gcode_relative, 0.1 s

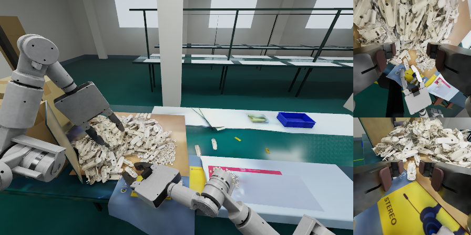R 519 226 31, 57 71 -40, 78 -63 -1, 56. L 629 331 172, 22 -20 -95, 57 -77 29, 101. Base. Camera 57 -1 662, 83 0 -55, 0 -100 0

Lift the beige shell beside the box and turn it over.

T1 G91 G1 X0.1 Y-0.4 Z-2.2 A0.0 B0.0 C0.0 S56.0
